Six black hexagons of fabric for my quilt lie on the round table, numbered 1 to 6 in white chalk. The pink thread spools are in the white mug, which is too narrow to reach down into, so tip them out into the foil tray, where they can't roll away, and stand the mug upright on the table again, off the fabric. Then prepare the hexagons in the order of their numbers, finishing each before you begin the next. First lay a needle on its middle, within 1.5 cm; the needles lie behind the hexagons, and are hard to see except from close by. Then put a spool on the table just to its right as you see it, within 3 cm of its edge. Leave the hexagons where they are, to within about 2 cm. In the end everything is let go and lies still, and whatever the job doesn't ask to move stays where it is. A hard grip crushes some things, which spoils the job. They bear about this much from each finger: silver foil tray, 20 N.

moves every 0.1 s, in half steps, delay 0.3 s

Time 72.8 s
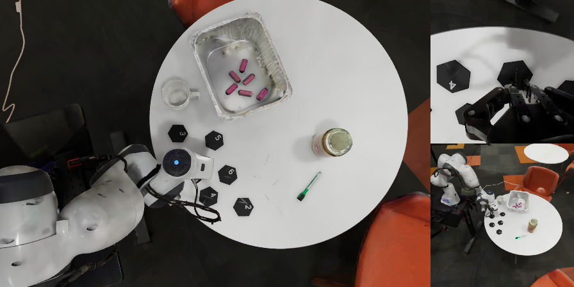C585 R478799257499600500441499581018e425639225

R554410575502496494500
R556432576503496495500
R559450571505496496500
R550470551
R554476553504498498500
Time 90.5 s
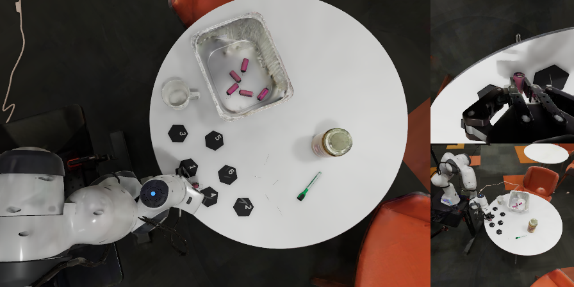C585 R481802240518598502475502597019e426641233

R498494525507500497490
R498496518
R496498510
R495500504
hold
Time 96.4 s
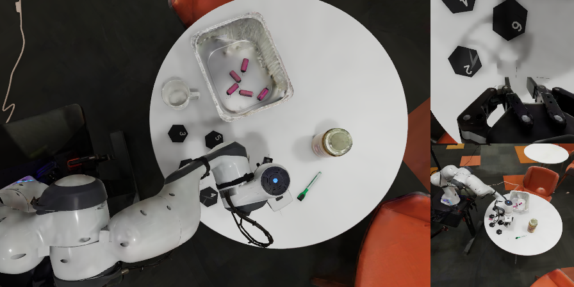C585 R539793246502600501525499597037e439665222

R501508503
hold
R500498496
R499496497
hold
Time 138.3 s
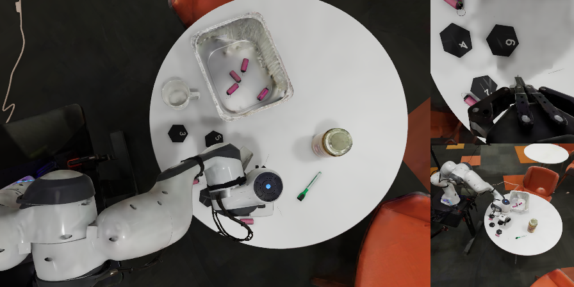C585 R527791245497600501562501578001e435655224

R417480549500462493500
R422480548500462493500
R421480549500462493500
R419480553500460493500
R424480551500462493500
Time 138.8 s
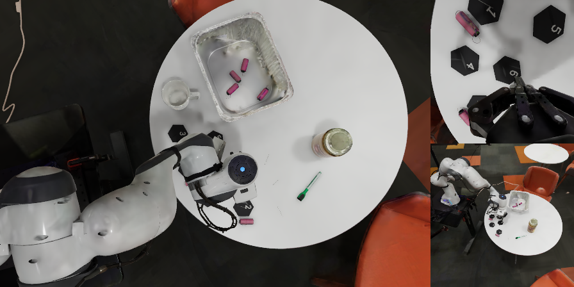C585 R514791253497600501545501589001e431648225

R423478553500462493500
R422478555502462494500
R427478551502464494500
R426478553502462494500
R425480554501460491500
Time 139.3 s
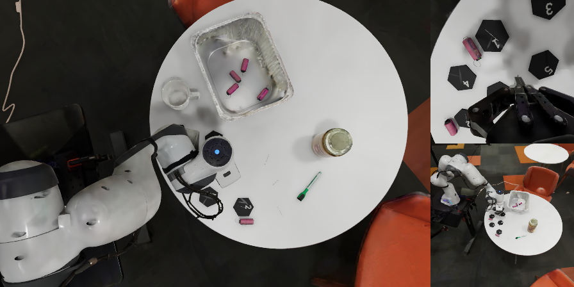C585 R499791263497600500523501597001e427642227

R429480552501462491500
R427480555503462492500
R426478557503462492500
R431478553503462492499
R433490552503464492500
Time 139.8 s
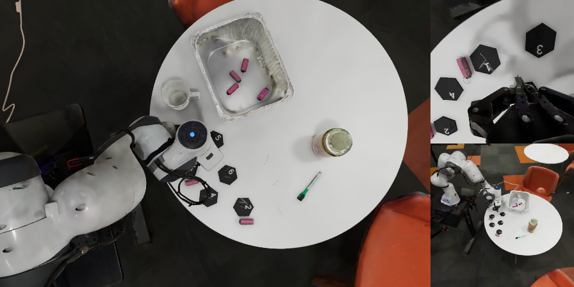C585 R483791274497600499499501600001e424638231

R437500550503466492500
R447508547504468493500
R465504532504478493500
R487514520504486493500
R502520511504492493500
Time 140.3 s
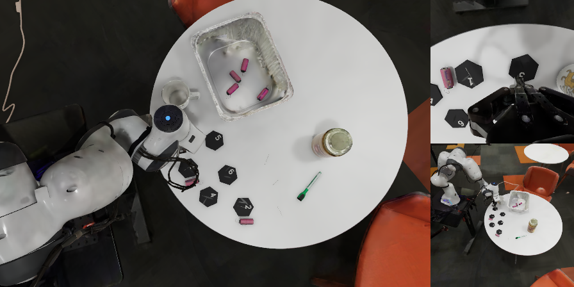C585 R471792282497600499479500598001e421636235

R508528510504496493500
R509530513504498493500
R509528515504498493500
R511524519504500493500
R515522521504502493500e518524505
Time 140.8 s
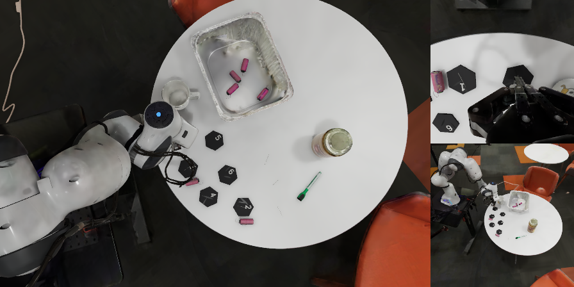C585 R466796283498600498472501596001e422637238

R517522522506502494500e518524505
R518522521506502494500
R516518520506502494500
R516512520506502494500
R515508521506502494500
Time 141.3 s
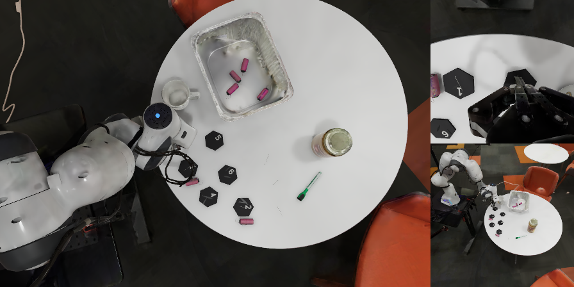C585 R466800283498600498471501596001e424639239

R515504521504502493500
R515502521504502493500
R515502521504502493500
R513502518
R507502512
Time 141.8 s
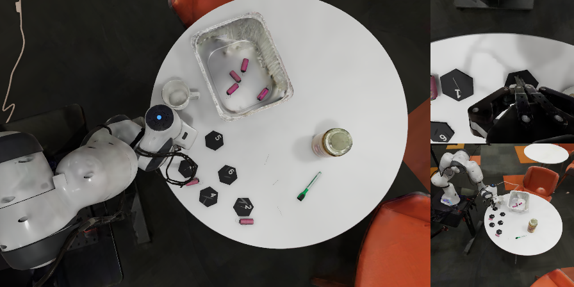C585 R466801283498600499471501596001e425641239

R504502505
hold
hold
hold
hold
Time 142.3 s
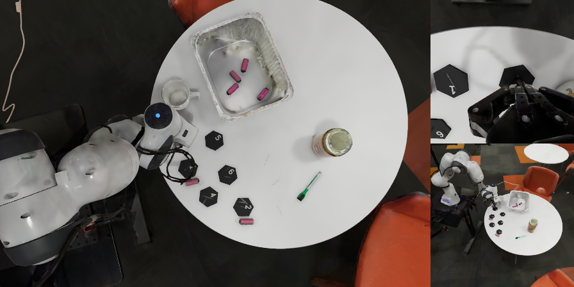C585 R468801285500600500472500596001e425642240

hold
R498498499500500500516
R498498499500500500516
R498498499500500500513
hold
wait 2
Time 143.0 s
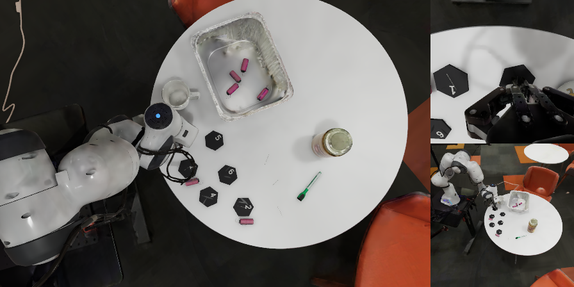C585 R468801285501600500472500596015e425642240

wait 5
R498480499
R498462499
R507424504499498502524
R509390508499496502524
R527366517498490503522
R542358524495482504513
R556362535495476504500
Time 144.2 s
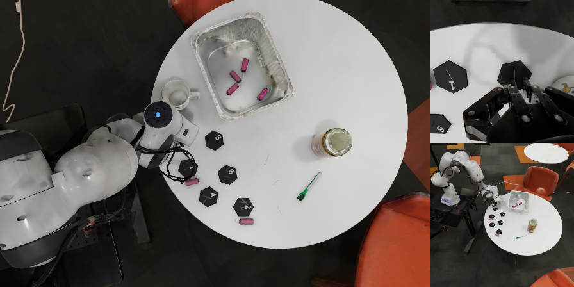C585 R470796288502600502472499596028e423639239

R567372547495474504500
R568400553497474505500
R565424554498474506500
R564442553499476509500
R545466538501482510500
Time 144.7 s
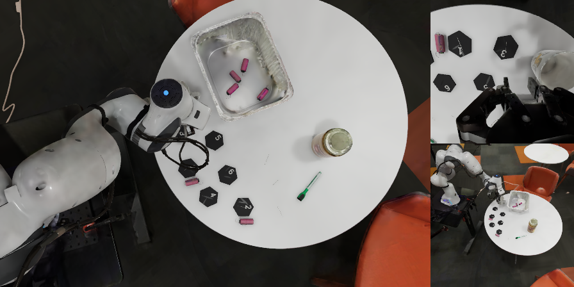C585 R480774295503600501464501593041e416630235

R549480546501480510500
R554492553502478511500
R565494565502476511500
R553498555502480511500
R558508558501480510500
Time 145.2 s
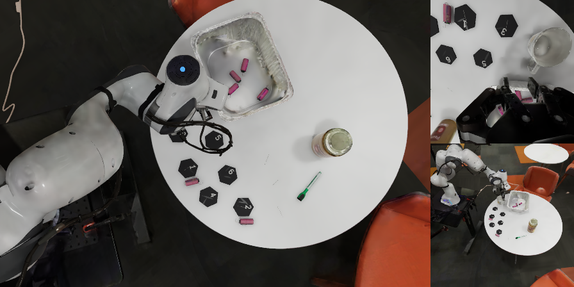C585 R491763302505600499453503588041e417631236

R561518560501478510500
R571524567499476509500
R559524552499480509500
R556544545499482509500
R555560540498482506500
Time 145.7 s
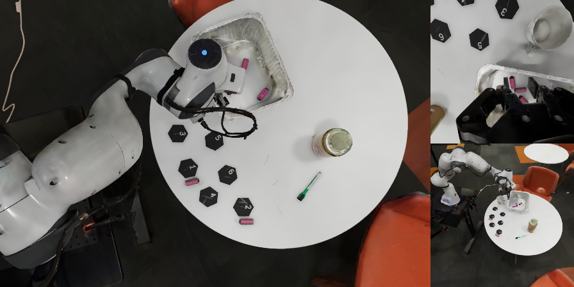C585 R502762313503600500443502582041e424640240

R558572539498480506500
R546562532498484506500
R538564526498488506500
R530560517498490506500
R526556512498490506500
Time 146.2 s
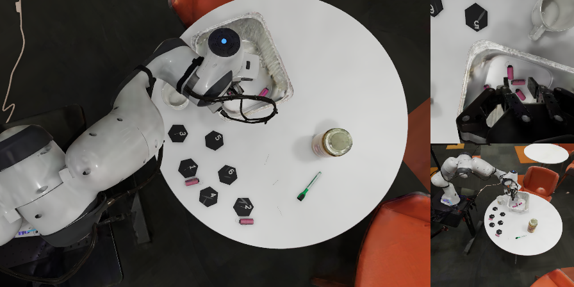C585 R510769320503600501437501578041e430651244

R521550508498490506500
R517542506497492505500
R514532504497492505500
R512528503497492505500
R511524502497492505500
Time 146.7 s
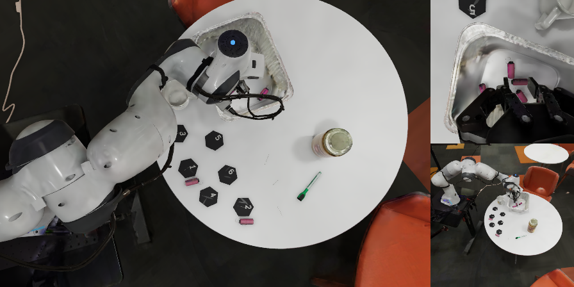C585 R514778323502600501435500576041e434661248

R509526501497494505500
R510526499497494505500
R508528498497494505500
R507522497497494505500
R507516497498494506500
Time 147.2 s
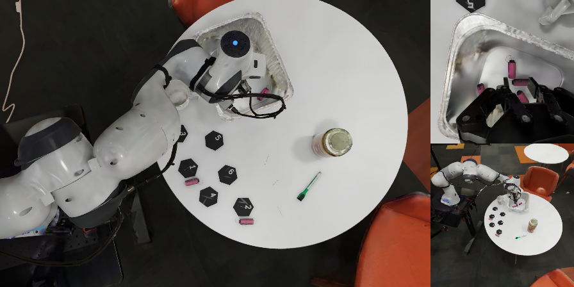C585 R515782325502600501434501575041e435665250

R504512498500494504500
R504508498498494503500
R502508497497494505500
R502508497497494505500
R502508497500496504500
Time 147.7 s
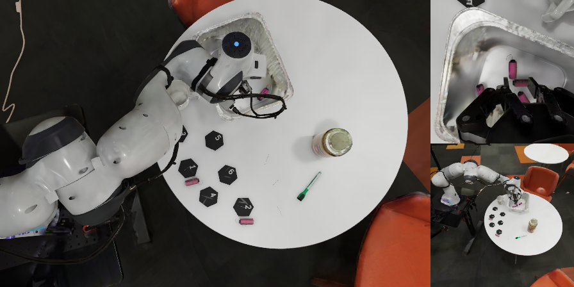C585 R516784325502600501434501575041e436667250

R501506498
hold
hold
R497498501
R497496501
